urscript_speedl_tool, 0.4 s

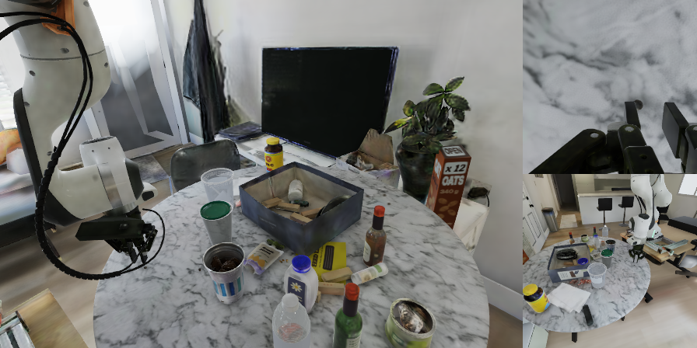R -377 525 565, -1 100 0, -100 -1 0, 24. Camera 574, -3 46 89, 100 7 0

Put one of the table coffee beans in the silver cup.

speedl(in_tool([0.000, 0.000, 0.000, 0.00, 0.00, 0.00]), a=5)
rq_move(187)
